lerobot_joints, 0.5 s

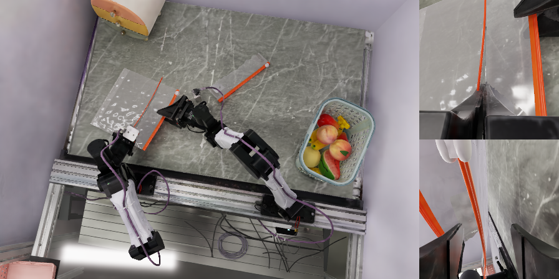R joints 54 132 70 47 -17 86, 275 216 60, 31 92 -25, -9 -24 -97, 55. L joints 35 6 18 -45 43 36, 179 304 113, 89 -22 -40, -31 -93 -18, 2. Camera -52 -11 1371, 19 3 -98, 17 -99 0
{"right_j1.pos": 54.2, "right_j2.pos": 132.4, "right_j3.pos": 70.1, "right_j4.pos": 47.3, "right_j5.pos": -16.6, "right_j6.pos": 86.2, "right_grip.pos": 60, "left_j1.pos": 35.3, "left_j2.pos": 5.6, "left_j3.pos": 17.7, "left_j4.pos": -45.1, "left_j5.pos": 43.5, "left_j6.pos": 35.7, "left_grip.pos": 2}

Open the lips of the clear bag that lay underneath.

{"right_j1.pos": 54.6, "right_j2.pos": 133.0, "right_j3.pos": 71.2, "right_j4.pos": 46.7, "right_j5.pos": -16.5, "right_j6.pos": 86.4, "right_grip.pos": 60, "left_j1.pos": 35.3, "left_j2.pos": 5.6, "left_j3.pos": 17.7, "left_j4.pos": -45.0, "left_j5.pos": 43.4, "left_j6.pos": 35.7, "left_grip.pos": 0}
